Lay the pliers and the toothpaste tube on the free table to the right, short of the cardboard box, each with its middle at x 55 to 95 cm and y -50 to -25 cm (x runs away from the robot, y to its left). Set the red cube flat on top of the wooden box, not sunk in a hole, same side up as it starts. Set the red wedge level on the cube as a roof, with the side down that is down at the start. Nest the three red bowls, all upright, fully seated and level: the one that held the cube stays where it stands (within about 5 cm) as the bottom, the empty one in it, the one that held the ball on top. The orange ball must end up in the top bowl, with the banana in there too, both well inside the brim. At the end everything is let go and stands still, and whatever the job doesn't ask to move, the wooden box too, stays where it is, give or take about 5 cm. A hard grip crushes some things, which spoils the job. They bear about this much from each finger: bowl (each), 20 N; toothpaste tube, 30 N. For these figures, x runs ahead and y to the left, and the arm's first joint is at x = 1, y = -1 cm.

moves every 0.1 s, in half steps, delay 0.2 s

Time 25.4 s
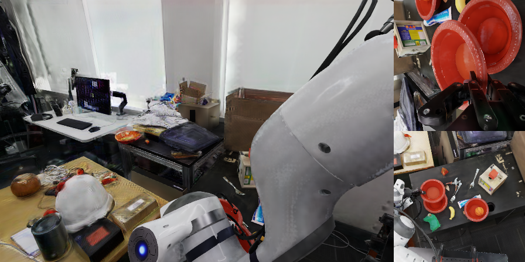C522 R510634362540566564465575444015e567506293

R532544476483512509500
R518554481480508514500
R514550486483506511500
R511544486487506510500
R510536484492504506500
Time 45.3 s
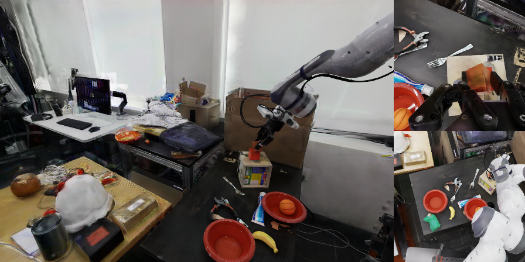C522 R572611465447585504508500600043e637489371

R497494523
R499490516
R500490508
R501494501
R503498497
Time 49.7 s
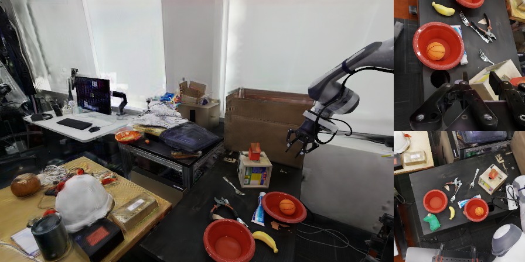C522 R605609437443576470422462550039e662482366

R518622487546410573500
R510628496543420576500
R504632504540428576500
R490622510535444565500
R480612512529458556500
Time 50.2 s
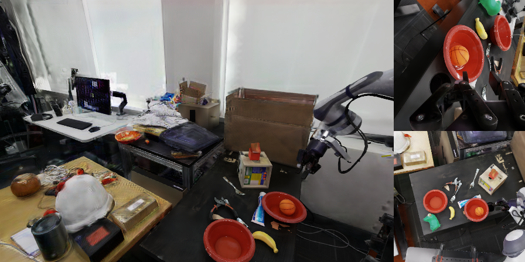C522 R612627426442566452427432495039e671500371

R472586514522474541500
R469566517516484530500
R475540523512492520500
R480520526510496515500e475542503
R489508526509498511500e480526503
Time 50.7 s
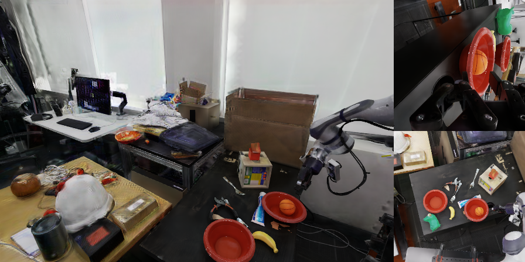C522 R610647422439556444454417468039e671526374

R493502524509498511500
R493502521507500510500
R493502518506500511500
R493504516506500508500
R494506511503500506500
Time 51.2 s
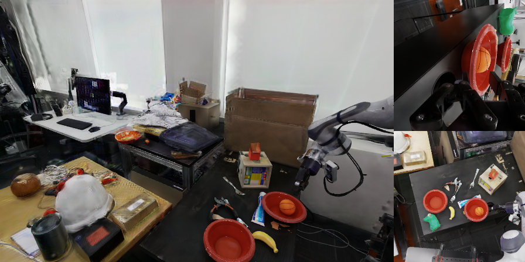C522 R609648424439555444456417466039e669529374

R496506507
R497504503
hold
hold
R501496499
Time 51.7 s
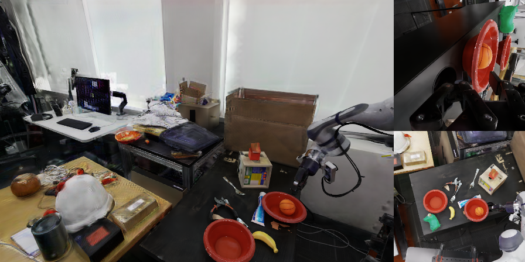C522 R608649425437554445459416464039e668531374

R501496499
R501496499
R501496499
R501496499
R501496499
R501496499
R501496499
R501496499
R501496499
R501496499
R501496499
hold
hold
hold
R501500496
R501500496
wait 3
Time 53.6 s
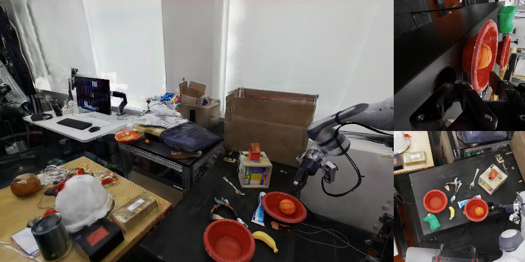C522 R608648425437554444459416464039e668531374

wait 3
R493514493
R487524482
R477534475
R469540472
R464540476503502500487
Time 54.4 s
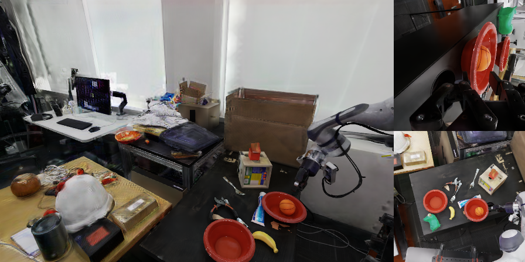C522 R608648424437554444459416465039e668531374

R466538481504502501487
R467536485506502500490e479504504
R466534489e476506504
R474528495506500500500
R483520500507498501500
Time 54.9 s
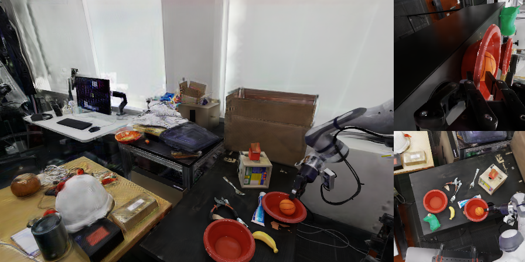C522 R603653417437553443459415467026e668531374

R490514507507498501500
R493512510509500503500
R494512511509500503489
R493510510509500503489
R494508506506498503492
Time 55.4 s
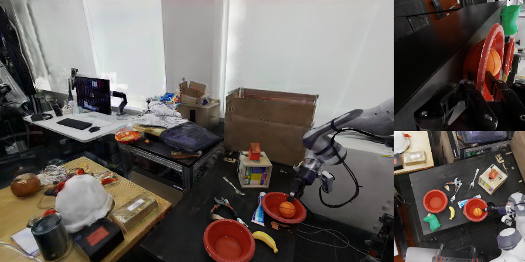C522 R601655416437553444458415467025e666531374

R494506503
R496506501
R497506503
R500504503
R500504503
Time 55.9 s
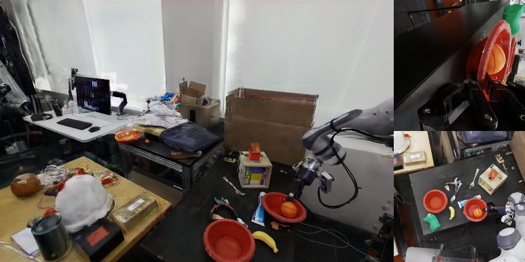C522 R601656417437554445459416464015e666531375

R501502504
R500502503
hold
hold
hold
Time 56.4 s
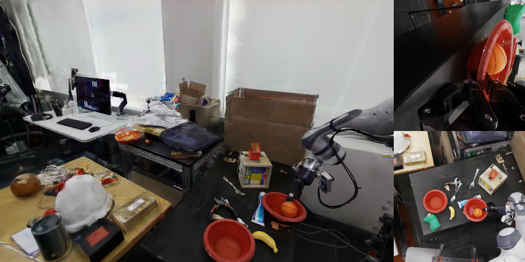C522 R601656417437554445459416464015e666531375

hold
hold
hold
hold
hold
hold
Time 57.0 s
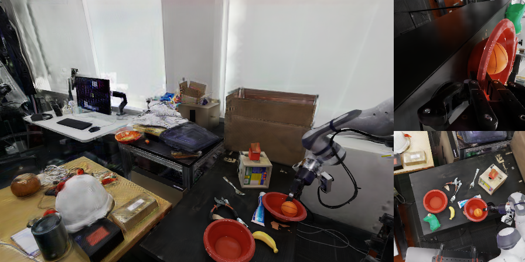C522 R601657417437555445459416464015e666532375

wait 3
R500490500
R500480500
R500468500501500499500
R500454500
R503436497503500494500
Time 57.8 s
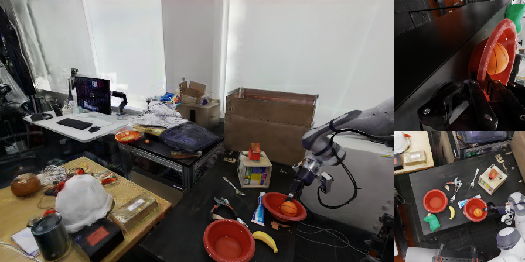C522 R600657417437554445459416464015e665531375

R504420496504500493500
R507412493504502490500
R508410491506504489500
R510422487504504490500
R511434483503504489500
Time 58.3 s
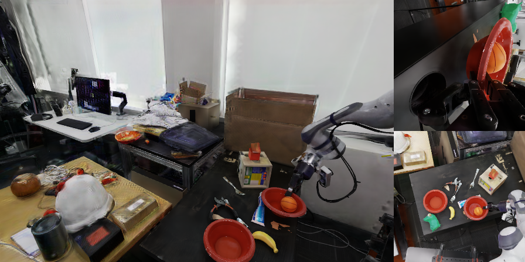C522 R599649419438556445459417461015e666524375

R511454483501504490500e510426493
R508468483501504493500
R510480484500504494500
R513486487500504494500
R514488489500504494500
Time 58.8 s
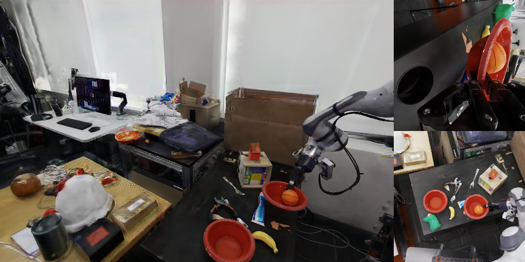C522 R599641419439558446458419460015e667515375

R514488491501504493500
R513488490500504494500
R507488487
R501494487
R497500489
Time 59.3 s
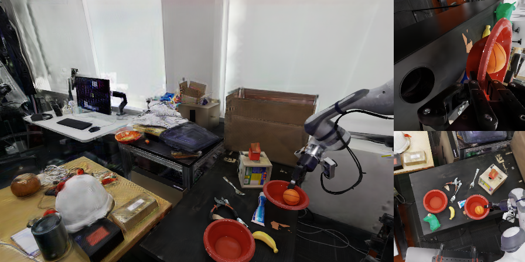C522 R600640419439560448456420460015e668512374

R494504494
R496504499
R497504503
R497504506
R497502506
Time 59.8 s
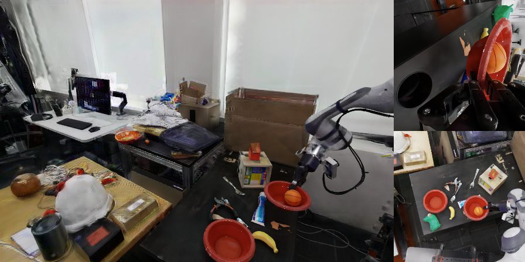C522 R601639416440560448454420461015e669510374

R497502506
R497502506
R497504506
R497504506
R499504504
R497504503
R497504500
R497504500
hold
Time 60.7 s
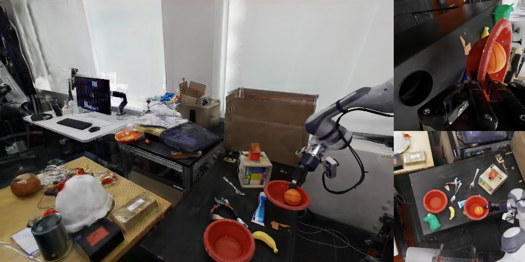C522 R601639417440561448454420460015e668510374

hold
hold
hold
hold
hold
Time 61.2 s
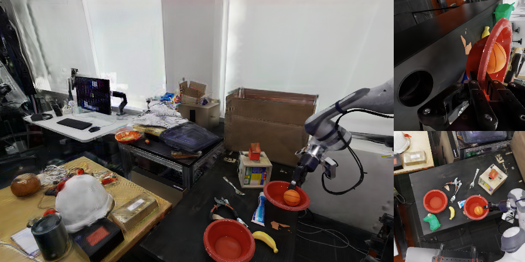C522 R600639417439560448454420461015e668511374

R490492490
R477488483
R454482467
R434478455
R412476439503500497500
R400474428504500493500
R393470418504500493500
R393466415506498491500
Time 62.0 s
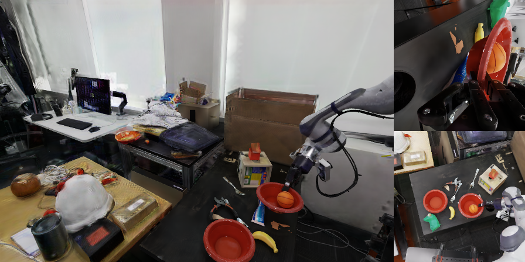C522 R590638412438558447456419461015e666509375

R397464413506498491500
R400464413506500491500
R402466415506500491500
R403468416507500493500
R404468418507500493500
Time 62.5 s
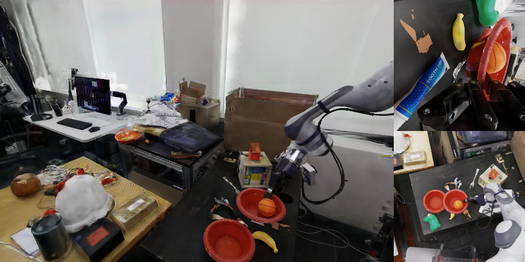C522 R566635398440560447455420460015e658504375

R403468419507500493500e441454492
R409470425506500491500e439458491
R417472430506500491500
R434484444508500491500
R450496457508502491500
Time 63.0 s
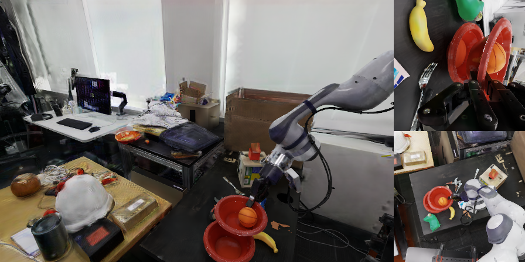C522 R545631384440561448454421460015e648501375

R480520475513502487500
R498540490517502483500
R510554498518502481500
R516562501518500479500
R513556501517500483500
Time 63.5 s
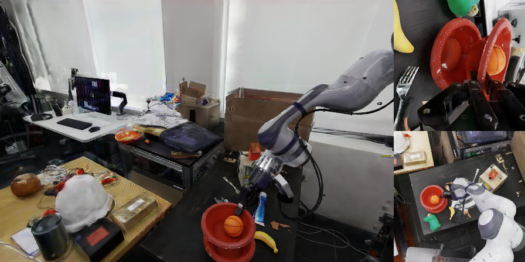C522 R535634378444567451450426456015e639501375

R509546503513500487500
R504538504510500493500
R504534507507500496500
R504526507506500497500
R504518507
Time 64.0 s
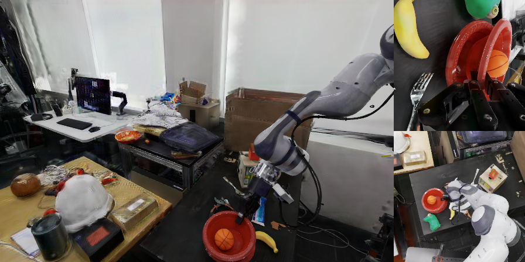C522 R537643377449574455444433452015e632502374

R503510506506498497500
R503506506506498497500
R503504503506496497500
R503504503
R503502500
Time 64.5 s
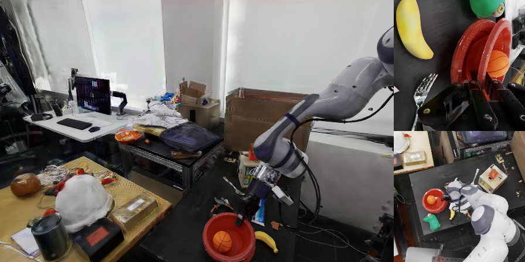C522 R537645377450574456443433452015e632504374

hold
hold
hold
hold
hold
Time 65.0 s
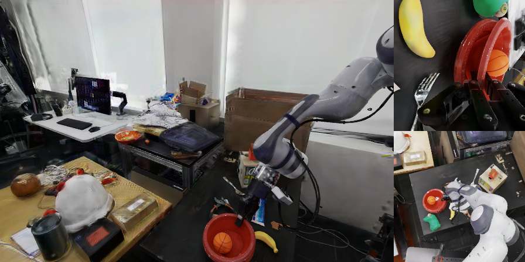C522 R537646378451575457443434450015e631504374

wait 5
R503498500500500500514
R503498500500500500514
R503498500500500500511
hold
hold
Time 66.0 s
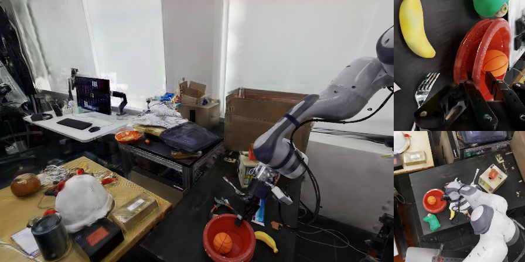C522 R537646378451575457443434450028e631504374

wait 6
R510496507
R517494514
R529490525
R537486531
R544466535
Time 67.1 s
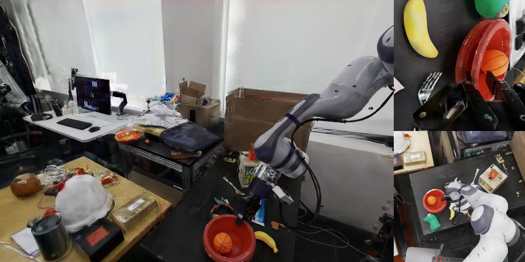C522 R539646379451576457442435450030e632503374

R548448536
R548424536500492503500
R548406533504488504500
R540424528518472507517
R533448521530458510517
